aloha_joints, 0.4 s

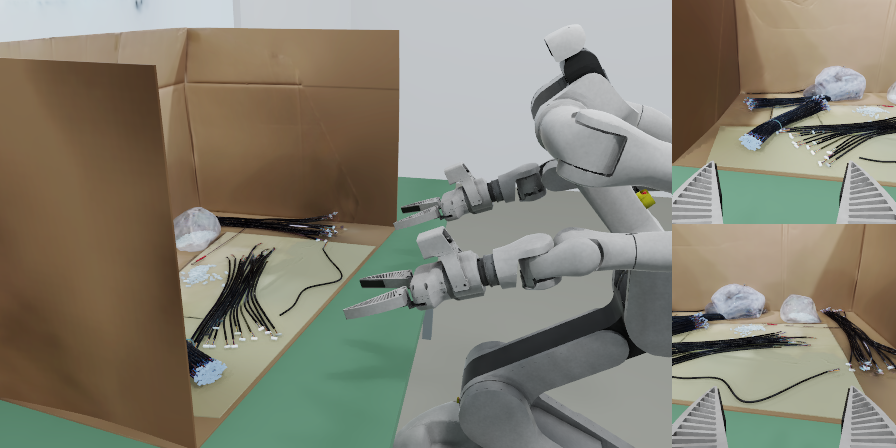R joints -127 3 8 -163 5 -17 6, 348 -254 164, 93 1 -36, 1 -100 0, 119. L joints 127 -4 -9 -164 -6 17 -7, 352 258 176, 94 -1 -34, -1 -100 1, 119. Base. Camera 123 1309 718, 24 -91 -34, -97 -25 0
[2.213, -0.067, -0.153, -2.860, -0.101, 0.291, -0.119, 0.99, -2.219, 0.048, 0.134, -2.852, 0.082, -0.305, 0.099, 0.99, 0.000, 0.000, 0.000]

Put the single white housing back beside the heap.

[2.213, -0.067, -0.153, -2.860, -0.101, 0.291, -0.119, 0.99, -2.219, 0.048, 0.134, -2.852, 0.082, -0.305, 0.099, 0.99, 0.017, 0.007, 0.010]
